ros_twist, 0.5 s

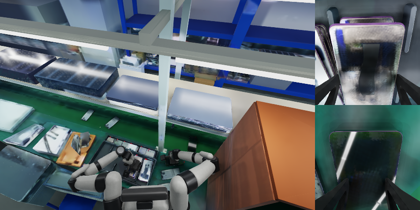R 349 -196 23, 1 0 -100, 100 9 1, 48. L 284 133 97, 0 0 -100, 41 91 0, 75. Camera -104 -43 1264, 67 -3 -74, -4 -100 0

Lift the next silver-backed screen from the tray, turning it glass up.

right_twist: {linear: {x: 0.002, y: -0.004, z: 0.001}, angular: {x: -0.01, y: 0.01, z: -0.01}}
right_gripper: {position: 0.049}
left_twist: {linear: {x: 0.004, y: 0.003, z: 0.009}, angular: {x: 0.00, y: 0.00, z: 0.00}}
left_gripper: {position: 0.063}
